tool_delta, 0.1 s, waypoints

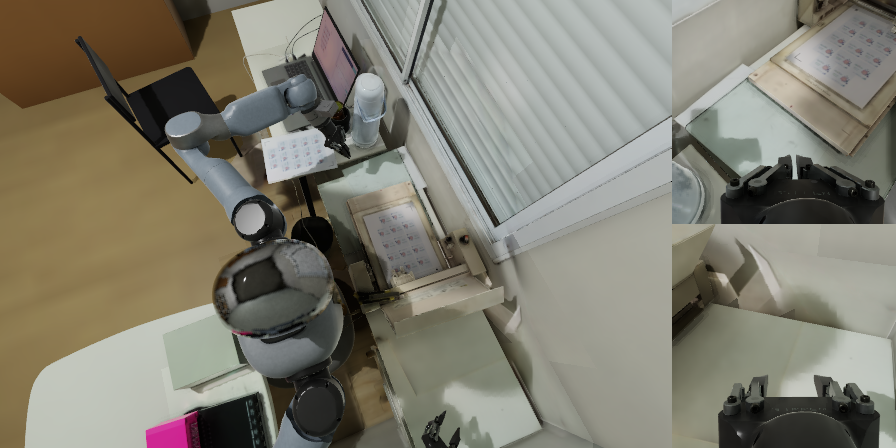R 321 1011 -251, 60 65 47, 62 0 -79, 51. L 47 1031 602, 52 81 -28, -49 2 -87, 7. Camera 1392, 0 95 31, 100 0 0

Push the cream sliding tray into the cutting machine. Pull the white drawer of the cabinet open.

R438468486495495504499 L502515568498499501493
